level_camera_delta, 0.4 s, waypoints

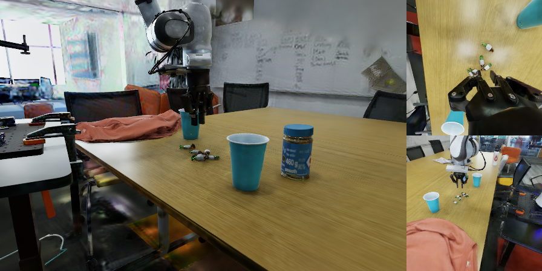R -17 153 849, 0 100 -1, 64 0 77, 32. Camera 267, 0 23 97, 100 0 0

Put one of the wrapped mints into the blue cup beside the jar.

R492597508501500500499
